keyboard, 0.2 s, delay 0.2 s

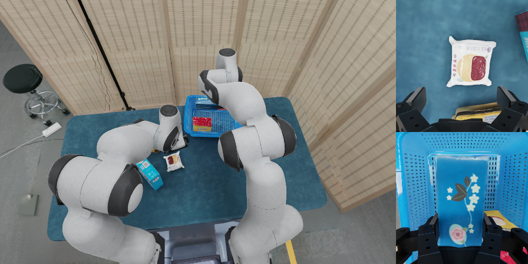R 124 976 764, 2 100 0, -5 0 -100, 46. L -122 1051 522, -2 100 -1, -93 -2 -37, 85. Camera 1181, 0 86 51, 100 0 0

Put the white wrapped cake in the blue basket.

R> f9 x1 L> a2 f7 s1
